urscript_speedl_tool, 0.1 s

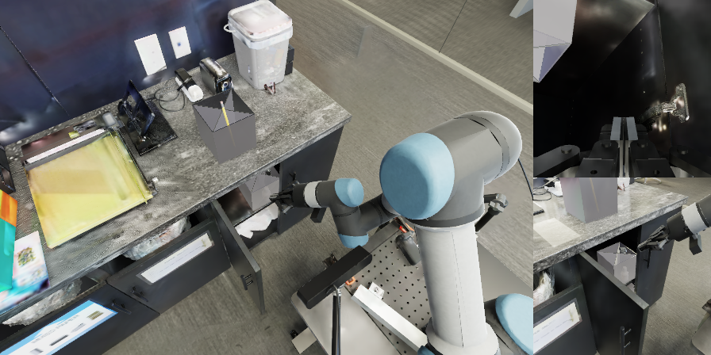R 21 852 489, -69 66 32, -42 0 -91, 1. Camera 812, -1 83 56, 100 1 0

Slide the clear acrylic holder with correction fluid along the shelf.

speedl(in_tool([-0.008, -0.005, -0.001, 0.02, -0.03, -0.01]), a=5)
rq_move(254)
